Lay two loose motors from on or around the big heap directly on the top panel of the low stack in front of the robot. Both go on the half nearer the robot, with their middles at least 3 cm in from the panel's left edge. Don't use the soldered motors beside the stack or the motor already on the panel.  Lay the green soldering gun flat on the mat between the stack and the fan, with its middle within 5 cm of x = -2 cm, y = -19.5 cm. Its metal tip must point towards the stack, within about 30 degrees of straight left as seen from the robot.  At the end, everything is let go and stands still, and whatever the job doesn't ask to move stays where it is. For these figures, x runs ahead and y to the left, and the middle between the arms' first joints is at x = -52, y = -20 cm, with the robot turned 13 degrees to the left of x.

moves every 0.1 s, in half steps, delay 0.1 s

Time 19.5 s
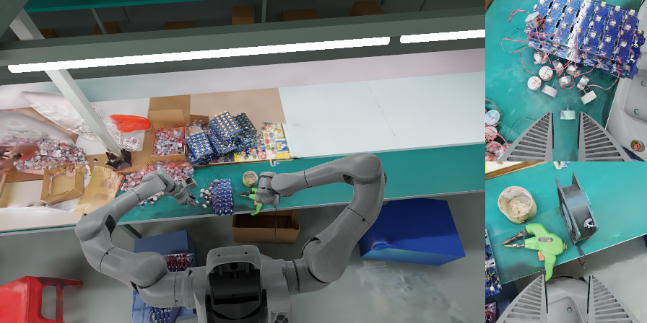C556 R518792383506597522597500474062e589674346 L425820400527595513542500409038e369695324

L504512498
L502508498
L502504498
L502504498
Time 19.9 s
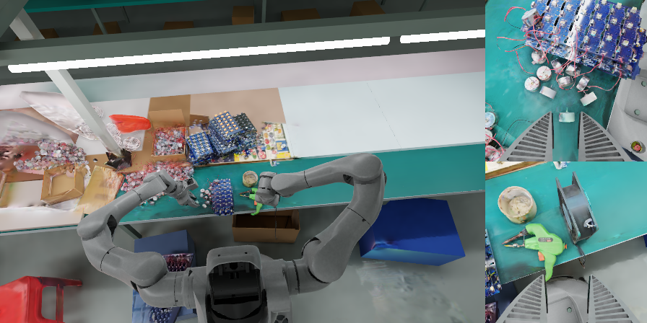C556 R518792383506597522597500474062e589674346 L426821400527595513542500409038e370696325

L502504498
L502504498
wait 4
L502508500
L504516502
L504512500500498500462
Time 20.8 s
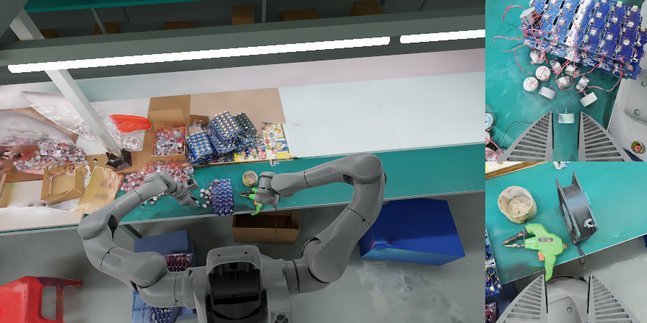C556 R518792383506597522597500474062e589674346 L426823400527595512542500409038e370696326

L502504500500498500462
L500498500500500500477
L500498500500500500478
L500498500500500500478
L494476496
L486454493
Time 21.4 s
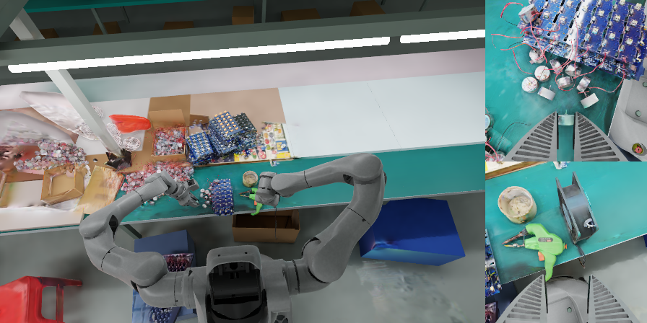C556 R518792383506597522597500474062e589674346 L427823400528595513542500409023e370696325

L476432494
L473420492
L482448499
L490480503
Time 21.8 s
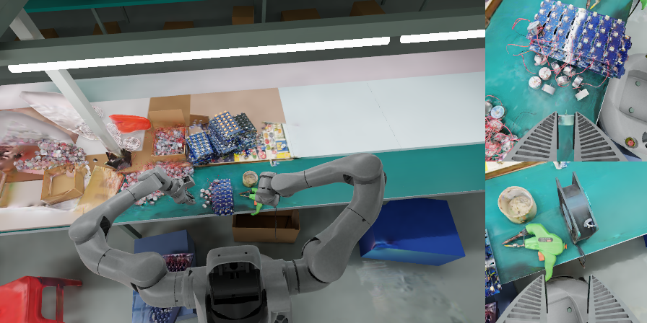C556 R518792383506597522597500474062e589674346 L423811398528595512542500409023e367691321

L496496500
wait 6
L528482504500494500490
L558466508500488500490
L587460510500486500490
